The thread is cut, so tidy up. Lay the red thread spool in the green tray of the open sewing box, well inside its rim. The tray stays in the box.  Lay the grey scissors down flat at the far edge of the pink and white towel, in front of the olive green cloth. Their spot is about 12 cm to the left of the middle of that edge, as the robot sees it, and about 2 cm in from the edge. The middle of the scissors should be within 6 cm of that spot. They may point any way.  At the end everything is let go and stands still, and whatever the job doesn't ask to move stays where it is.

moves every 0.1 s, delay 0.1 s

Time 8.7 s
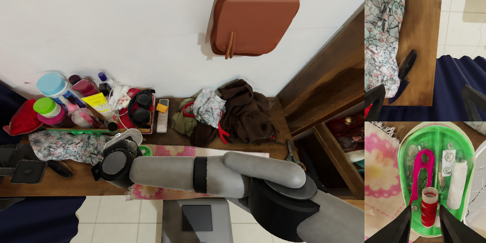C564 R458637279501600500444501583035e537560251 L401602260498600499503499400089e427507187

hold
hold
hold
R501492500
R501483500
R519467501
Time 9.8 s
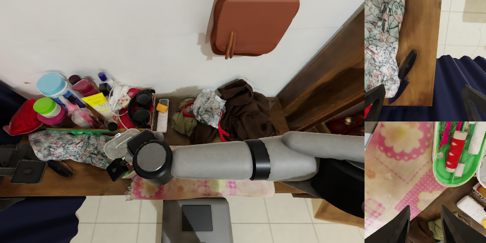C564 R483623280499600499434500575036e565551257 L401603260498600499503499400089e427507187

R577504510501490499500
R576503508500490499500
R577503507500489499500
R576502507500489499500
R577502507500490499500
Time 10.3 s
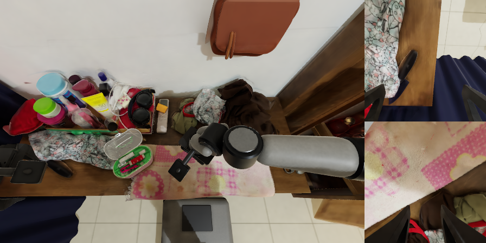C564 R518625283499600499419500559036e596543249 L401603260498600499503499400089e427507187

R575502507500490499500
R575501508501489499500
R575501508501489499500
R577502509501490499500
R576501509501490499500
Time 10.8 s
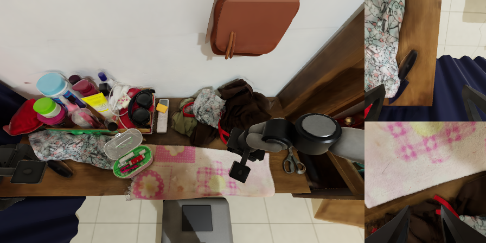C564 R553628285500600498408500539036e613534236 L401603260498600499503499400089e427507187

R574500510502490499500
R573499510502490499500
R573504507501490499500
R572507506500490500500
R567521502499490500500
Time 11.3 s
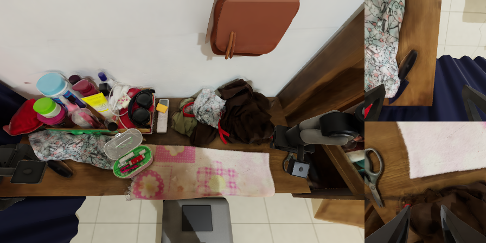C564 R589629290500600501402500519036e619532228 L401603260498600499503499400089e427507187

R564530502499491500500
R548537499499496500500
R533540498
R514532500
R507524501
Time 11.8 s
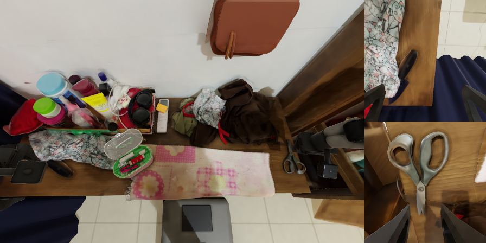C564 R613645290502600500401502511036e620540229 L401603260498600499503499400089e427507187

R503510503
R500503503
R499499504
R499498504
R499498504
R500498504
R500499503
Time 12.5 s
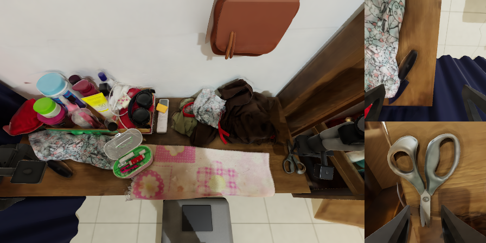C564 R613648290501600500401501511036e619543231 L401603260498600499503499400089e427507187

R500499502
hold
hold
R500507503
R500514506500501500500
R499520504
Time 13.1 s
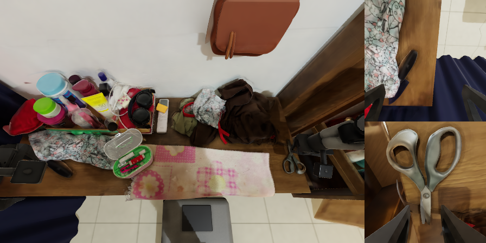C564 R614649293501600501401501512036e619545232 L401603260498600499503499400089e427507187

R497523499
R498517498
R499510498
R500504500
R501502500
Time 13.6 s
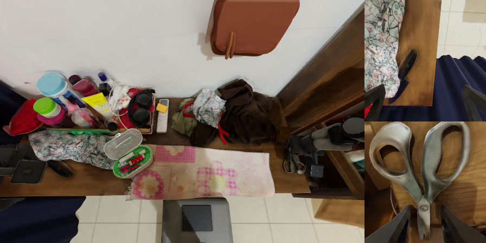C564 R613655293501600500401501512036e617549234 L401603260498600499503499400089e427507187

R500502499
R500502498
R500502498
R500502498
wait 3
R501500500500501500464
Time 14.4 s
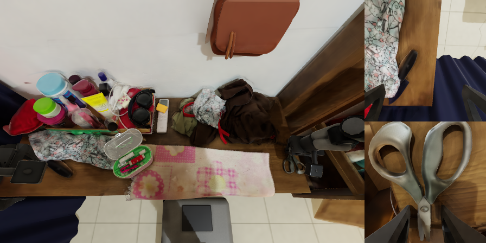C564 R613656293501600500401501512036e617550234 L401602260498600499503499400089e427507187

R500500500500501500464
R500500500500501500477
R500500500500500500487
R499500499500500500487
R500500499500500500487
